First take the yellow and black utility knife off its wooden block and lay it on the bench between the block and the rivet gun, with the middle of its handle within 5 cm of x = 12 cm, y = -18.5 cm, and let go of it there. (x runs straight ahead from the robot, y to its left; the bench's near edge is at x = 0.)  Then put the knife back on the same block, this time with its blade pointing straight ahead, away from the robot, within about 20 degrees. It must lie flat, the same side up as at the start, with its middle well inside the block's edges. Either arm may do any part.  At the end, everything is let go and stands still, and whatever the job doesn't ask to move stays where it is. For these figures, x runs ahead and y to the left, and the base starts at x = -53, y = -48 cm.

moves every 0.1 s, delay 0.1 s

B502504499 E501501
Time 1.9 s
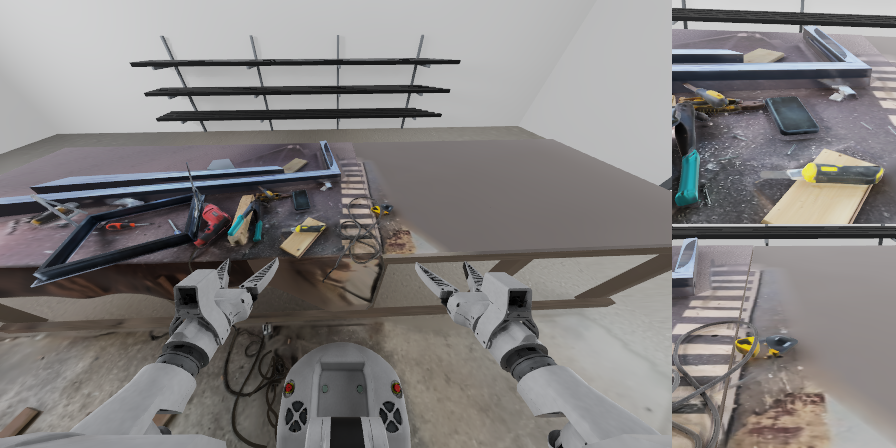C544 R572613325498538592600499502119e555558165 L445610325500536593600496501119e445555162 E500544

B504509500
B506513500
B508517500
B509519500
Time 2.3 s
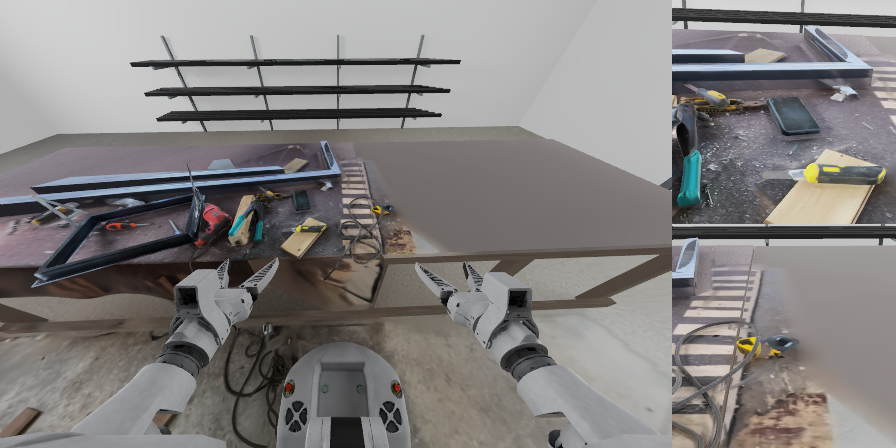C545 R572609325499539592600499501119e554554164 L445606325501536593600496500119e443551163 E500544

B509520500
B510521500
B510521500
B510521500
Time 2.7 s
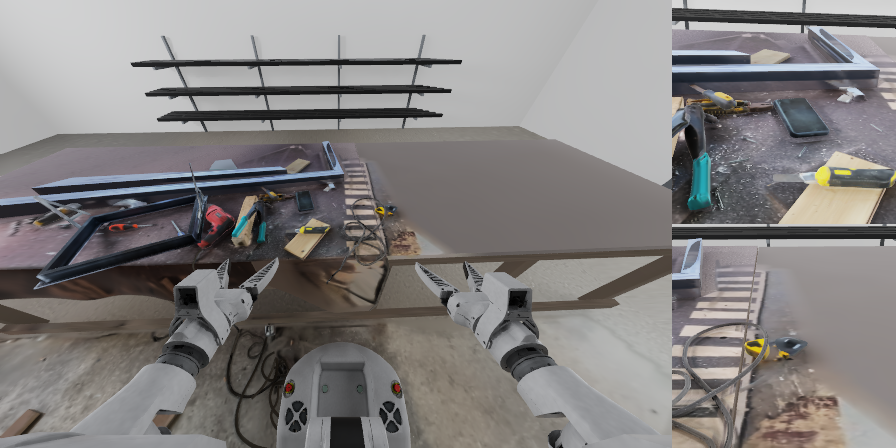C544 R570612323499538592600499501119e552557163 L443610324501536593600496500119e442555161 E500544

B510520500
B510520500
B510520500
B510520500
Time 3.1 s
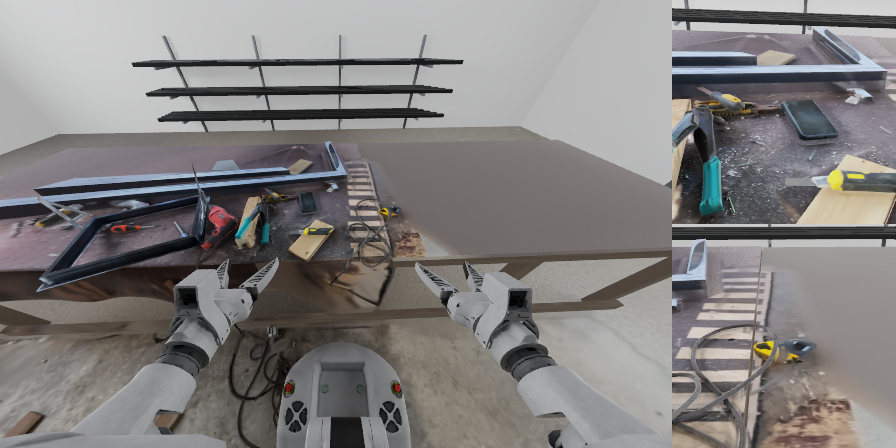C545 R568612321500538592600499500119e548557161 L441609323502536593600496499119e438554160 E500544

B510520500
B510520500
B510520500
B510520500
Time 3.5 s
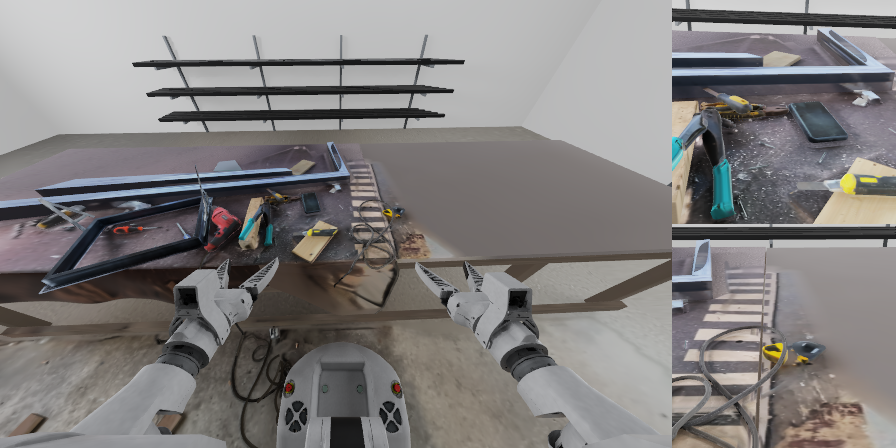C545 R570610323499538592600499501119e552555163 L443607324501536593600496500119e441552162 E500544

B510521500
B510521500
B510521500
B510521500
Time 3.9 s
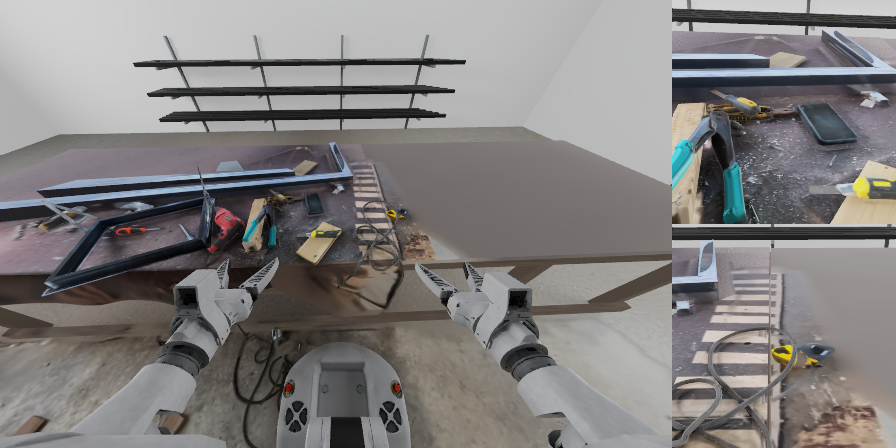C545 R573613318499538592600499501119e554558158 L446610320501536593600496500119e444555157 E500544

B510520500
B510520500
B510520500
B510520500
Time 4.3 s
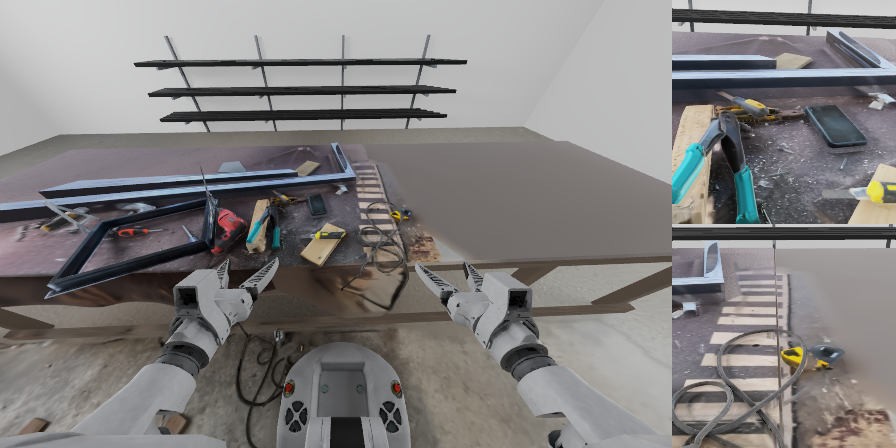C545 R569612322499538592600499501119e551557161 L442609322501536593600496501119e441554159 E500544

B510520500
B510520500
B510520500
B510520500
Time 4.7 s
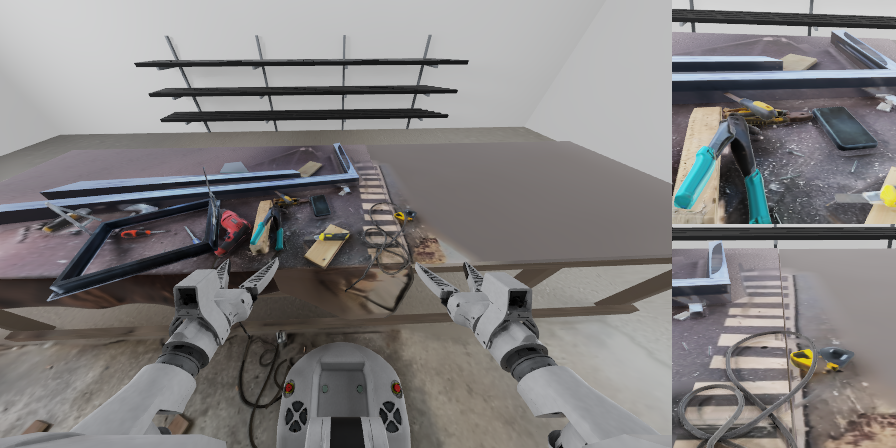C544 R570610324500538592600499500119e550556164 L443608326502536593600496499119e440553163 E500544

B510520500
B510521500
B510521500
B510521500
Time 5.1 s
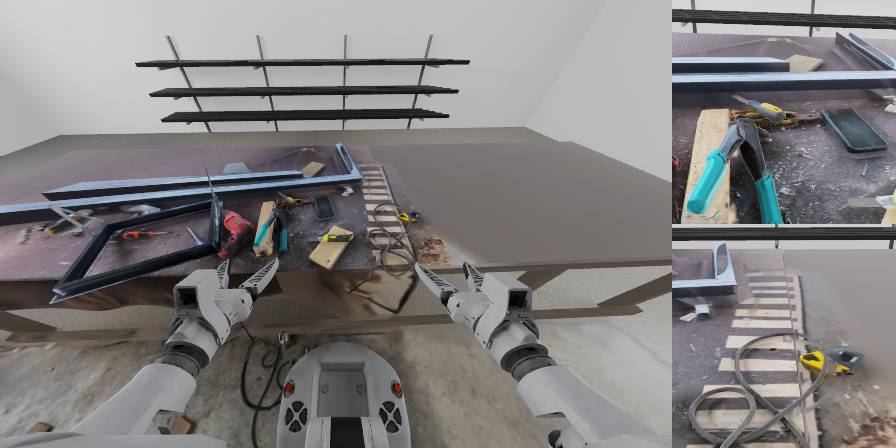C545 R570610322500538592600499500119e550555162 L443607324502536593600496499119e439553161 E500544

B510520500
B510520500
B510520500
B510520500
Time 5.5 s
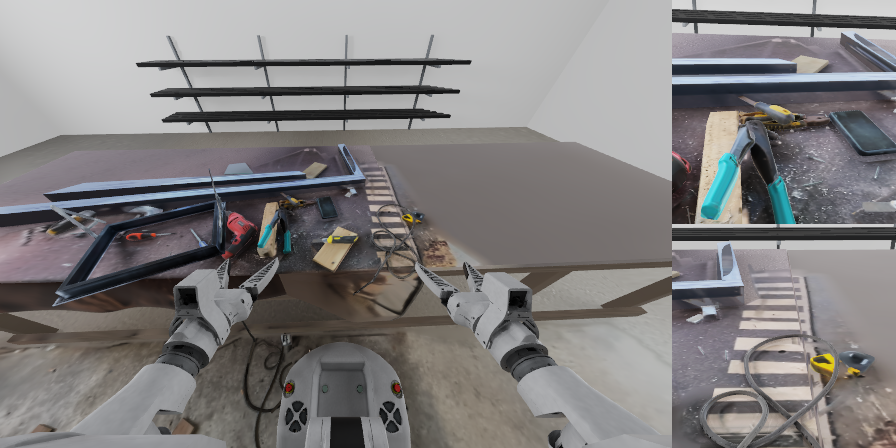C545 R569610322500538592600499500119e548555163 L442607325502536593600496499119e438553162 E500544

B510520500
B510520500
B510520500
B510520500
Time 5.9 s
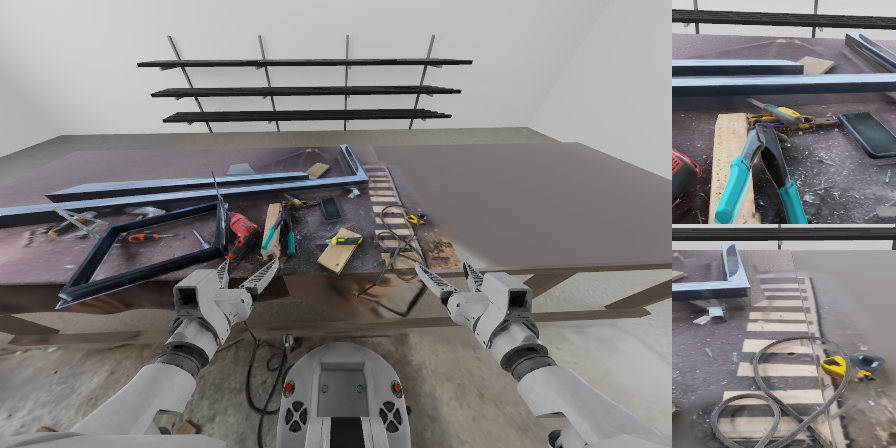C545 R569613327499538592600499501119e551558167 L442611328501536593600496500119e440556165 E500544

B510521500
B510521500
B510521500
B510520500
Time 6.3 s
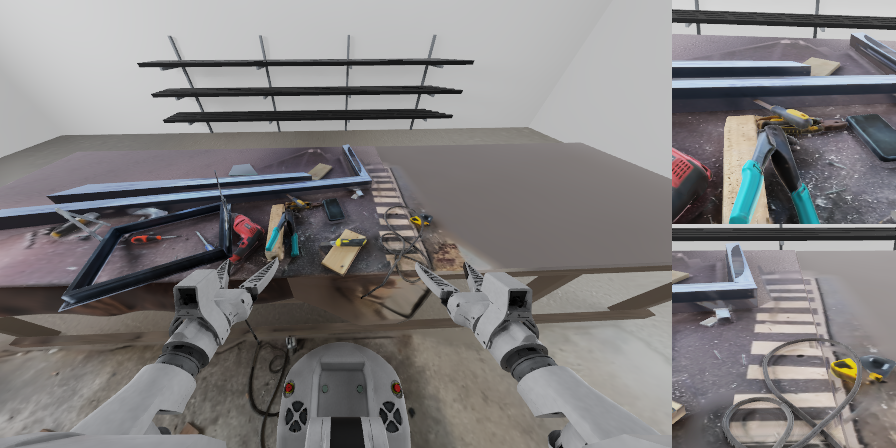C544 R569610326500538592600499500119e550555166 L442607328502536593600496499119e439552165 E500544

B510520500
B510520500
B510520500
B510520500
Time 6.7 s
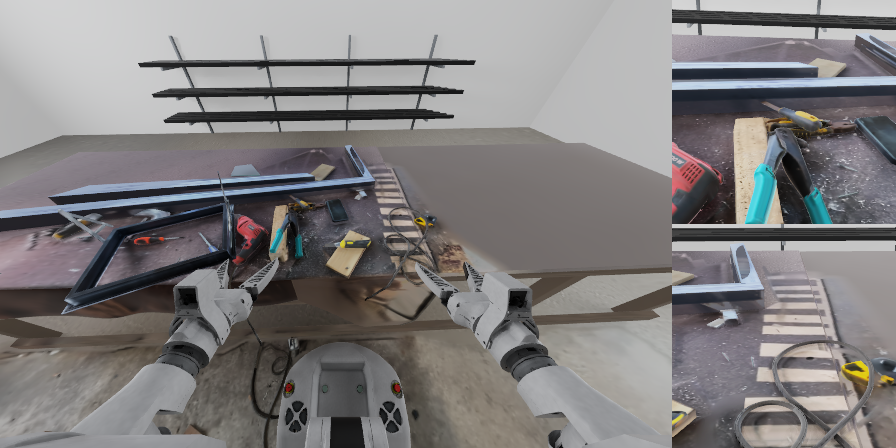C544 R571611321500538592600499501119e553556161 L445608323502536593600496500119e442554160 E500544

B510520499
B510520500
B510520500
B510521500
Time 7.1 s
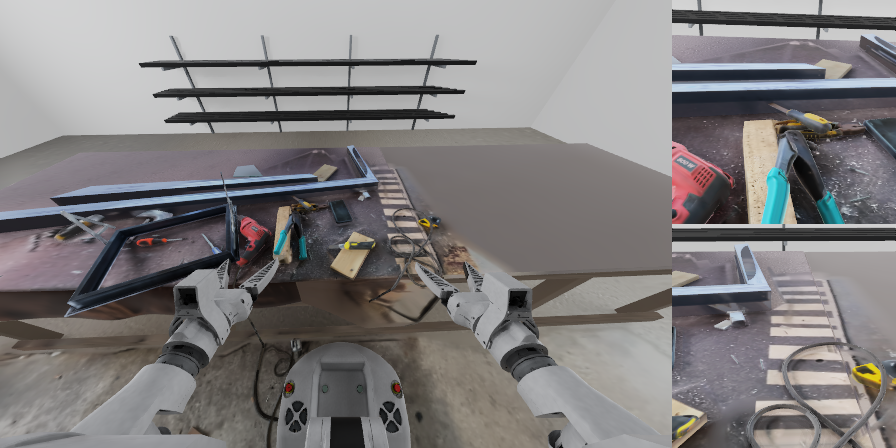C545 R572611322499538592600499501119e554556162 L445609323501536593600496500119e443554160 E500544

B510521500
B510521500
B510520500
B510520500
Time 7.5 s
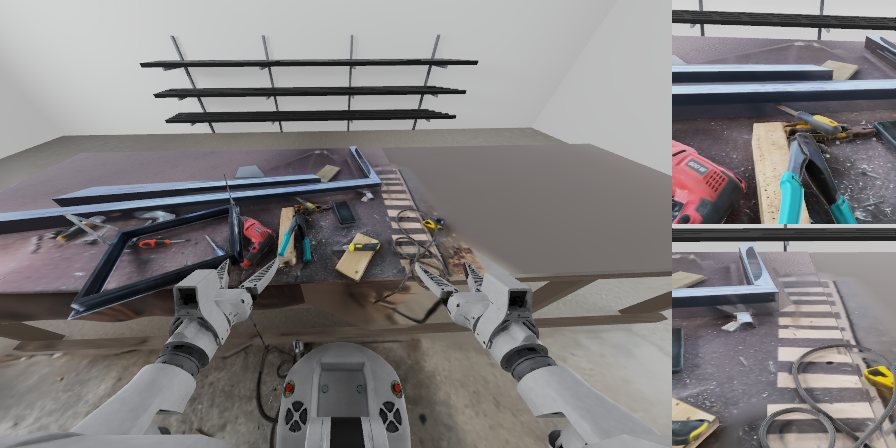C545 R569610323500538592600499501119e551556163 L442608324502536593600496500119e440553162 E500544

B510520500
B510520500
B510520500
B510520500
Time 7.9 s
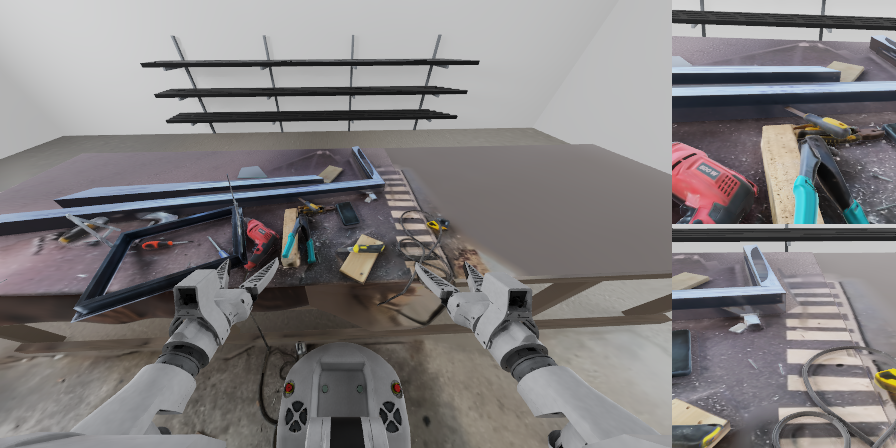C544 R570609326499538592600499502119e553555165 L443607326501536593600496501119e443552163 E500544

B508516500
B506511500
B504507500
B503504500
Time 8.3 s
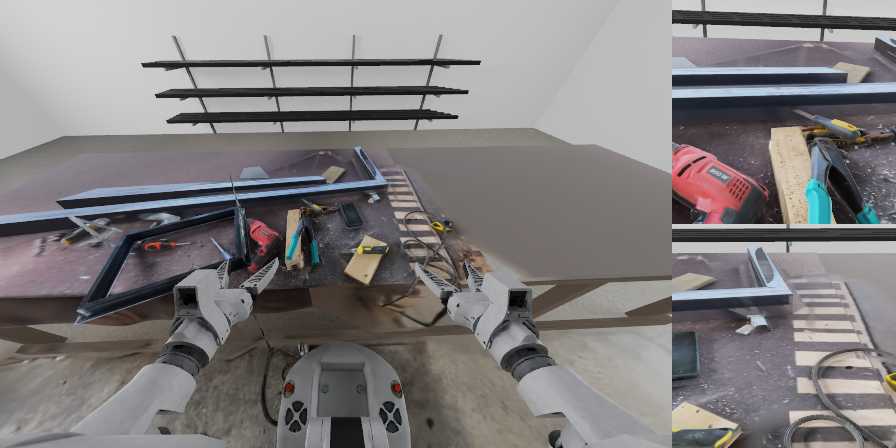C544 R573607323499538592600499501119e555553162 L446604324501536593600496500119e445550161 E500544

hold
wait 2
R498502505498498499500
R495504509495495498500
R490506517492491496495
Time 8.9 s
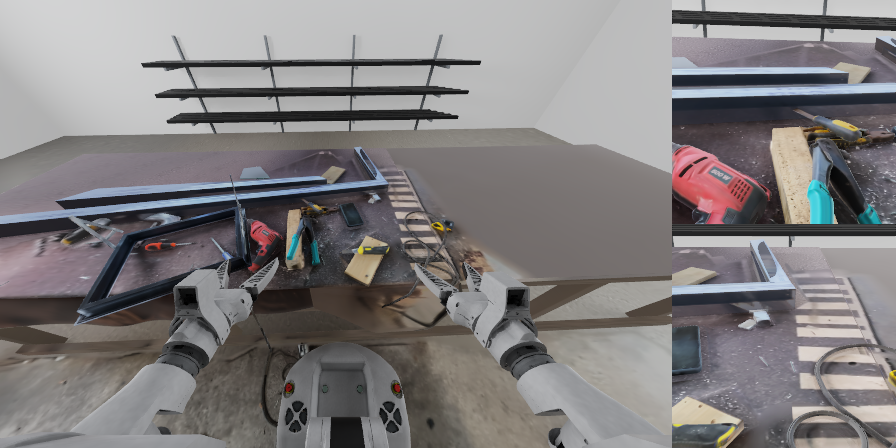C544 R573609323497542591600498504119e559559166 L446604323501536593600496500119e445550161 E500544

R487507523490488495495
R485507527489486494490
R485506529489486494490
R486505530489486493490
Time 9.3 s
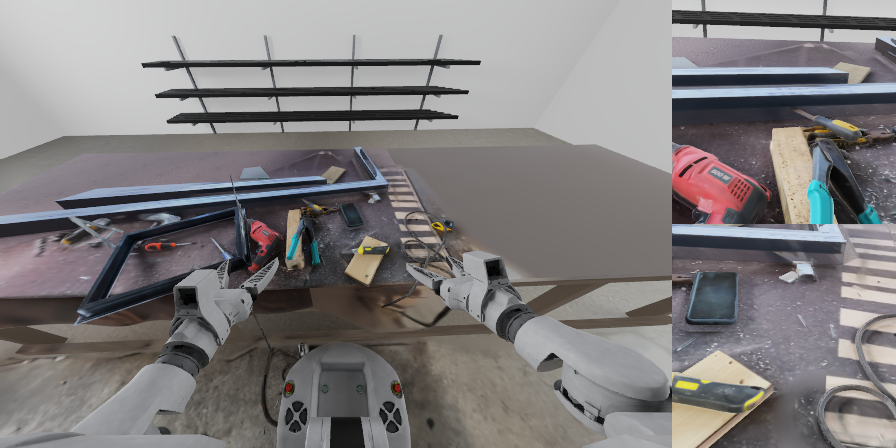C544 R568614330487556582598494520108e571577180 L446604323501536593600496500119e445550161 E500544

R489505530491485493490e573537595
R497500522495491495490
R500506521492491493490e592482575
R496511523488489492490e599463590
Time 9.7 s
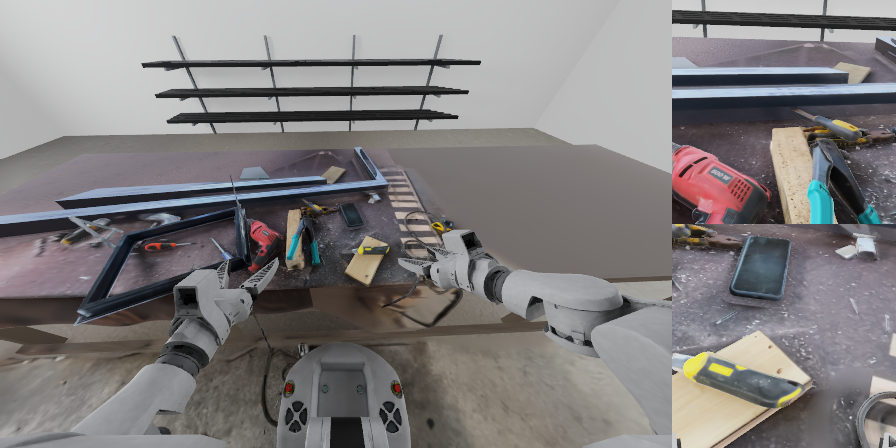C544 R562617338477566572593493536092e593591210 L446604323501536593600496500119e445550161 E500544

R496515528485486490490e593453607
R498516534483483488490e583442619
R503516538482483486490e567435622
R515510544485485485490e544435611
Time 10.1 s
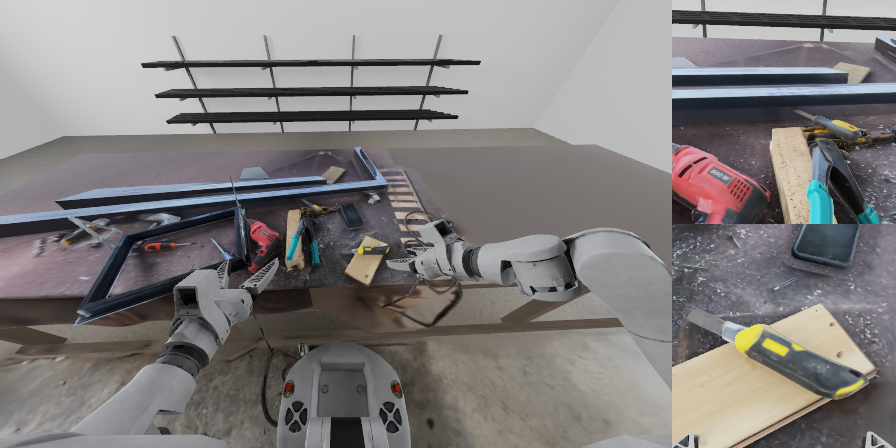C544 R552626341468578554584497554076e614582235 L446604324501536593600496500119e445550161 E500544

R521497538493492489492e526450569
R515494534495493492500e511463554
R504498527495493495500
R500496526496493496500
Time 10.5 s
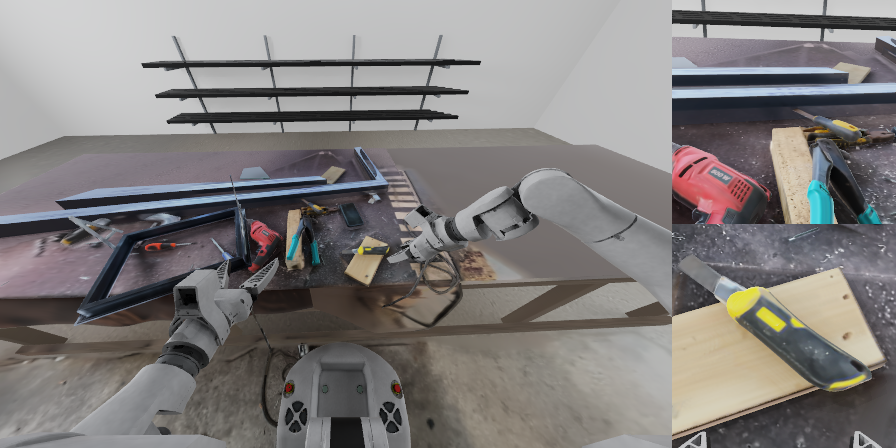C544 R555632350471589536574497567067e624566262 L446604324501536593600496500119e445550161 E500544

R499494519499496497500e500480526
R500493517500497498500
R499497514498497498500
R498500510497496498500
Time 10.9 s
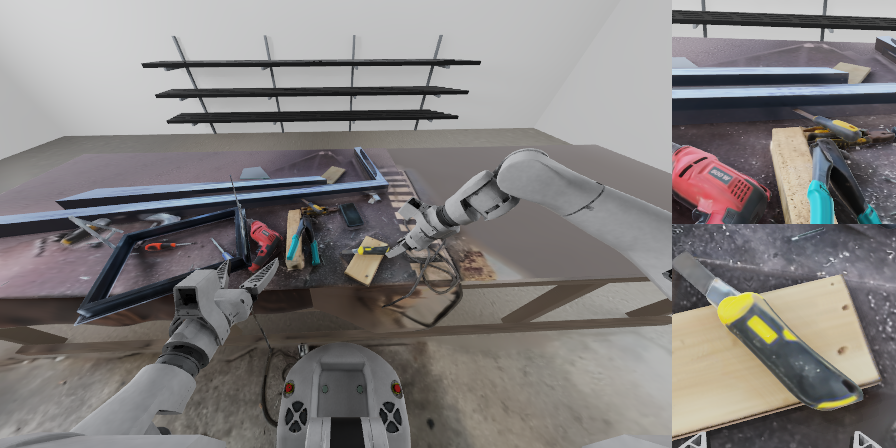C544 R554633355473592528569498572066e623560274 L446604324501536593600496500119e445550161 E500544

R498497510498497499500
R498498508499498499500
R499499505e501487509
R499500504499498499500e502485510
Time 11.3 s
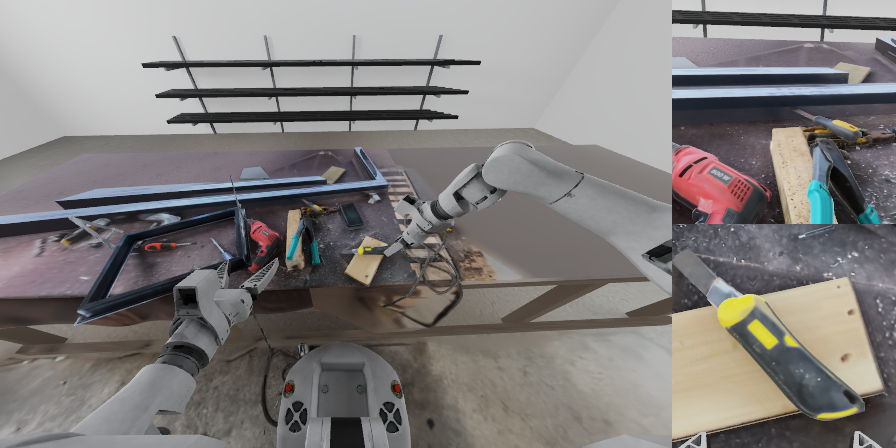C544 R552634357473593525567500575066e621558279 L446604324501536593600496500119e445550161 E500544

R501497510499498499500
R500497511499498499500
R499499505
Re501493504
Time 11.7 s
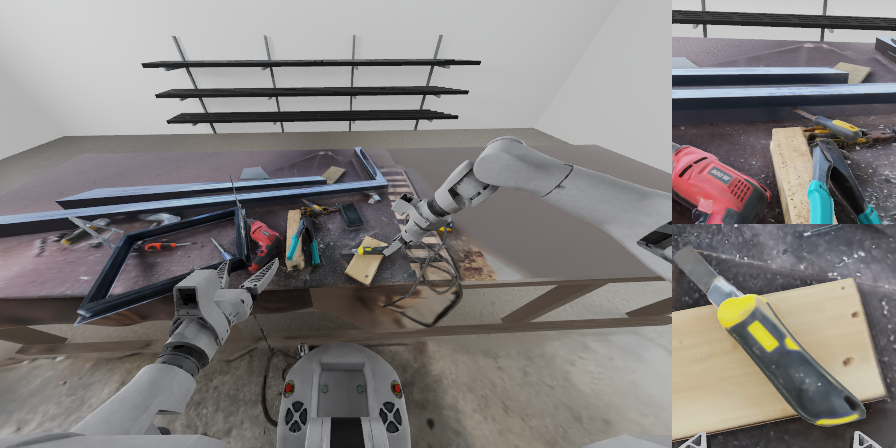C544 R552634359473594522565500576066e621555282 L446604324501536593600496500119e445550161 E500544

Re502494502
R502496504
R501498502
R501499502
